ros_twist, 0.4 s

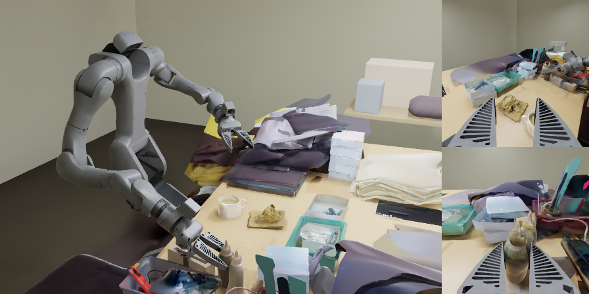R 554 -452 86, 88 -7 -47, -8 -100 0, 50. L 418 118 230, 61 -72 -33, -77 -64 0, 80. Camera 954 -1609 892, -32 88 -34, 94 34 0

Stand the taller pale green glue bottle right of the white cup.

right_twist: {linear: {x: 0.000, y: 0.009, z: 0.042}, angular: {x: 0.00, y: 0.00, z: 0.00}}
right_gripper: {position: 0.044}
left_twist: {linear: {x: 0.000, y: 0.000, z: 0.000}, angular: {x: 0.00, y: 0.00, z: 0.00}}
left_gripper: {position: 0.081}
